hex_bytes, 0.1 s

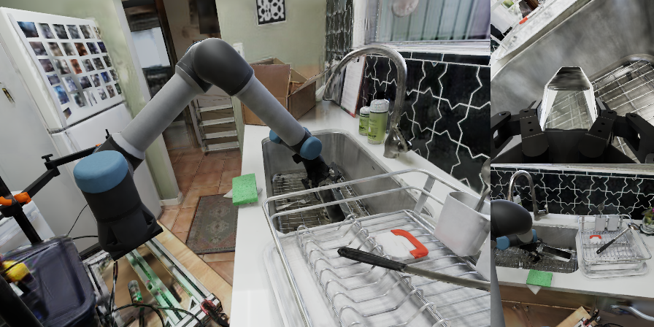R 216 488 697, 11 42 -90, -84 53 14, 57. Camera 435, -6 44 90, 99 14 0

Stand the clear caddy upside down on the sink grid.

7C285382780187E67CC9C
